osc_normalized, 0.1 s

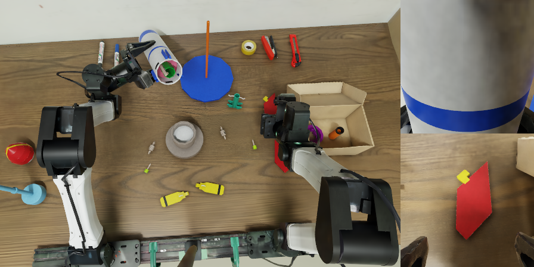R 374 -283 62, 70 -3 -71, -4 -100 0, 68. L 538 71 195, 40 -90 14, -41 -32 -85, 69. Camera 54 -25 835, 34 -2 -94, -7 -100 0

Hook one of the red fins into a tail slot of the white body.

[0.000, 0.097, -0.008, 0.006, 0.009, -0.006, -0.41, 0.000, 0.000, 0.000, 0.000, 0.000, 0.000, 0.42]
